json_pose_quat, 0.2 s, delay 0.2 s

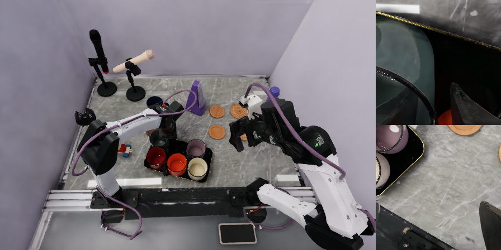R 170 -202 303, 60 36 -71, 51 -86 0, 88. L 268 78 71, 25 1 -97, 3 -100 -1, 30. Camera -124 7 858, 51 -3 -86, -2 -100 2
{"right": {"position": [0.170, -0.202, 0.303], "rotation": [0.101, -0.893, -0.244, -0.365], "gripper": 0.088}, "left": {"position": [0.268, 0.078, 0.071], "rotation": [0.005, -0.992, -0.016, -0.126], "gripper": 0.030}}

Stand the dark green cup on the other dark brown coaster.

{"right": {"rotation": [0.101, -0.893, -0.243, -0.366], "gripper": 0.089}, "left": {"gripper": 0.000}}
